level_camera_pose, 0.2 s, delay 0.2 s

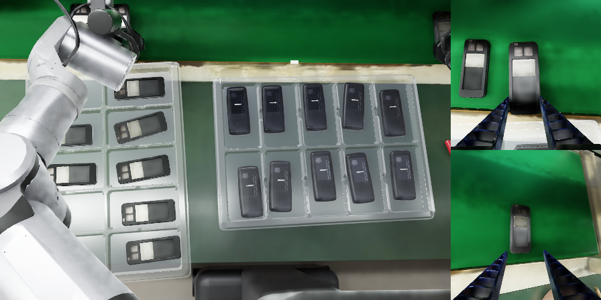R 556 791 396, 30 75 59, 93 -38 1, 56. L -183 822 391, -4 85 53, 100 0 8, 47. Camera 862, 6 98 19, 100 -6 0
R639698349530575559593462501056 L454705348496585553600500508047

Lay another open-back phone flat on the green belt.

L454709350499585553600500501035
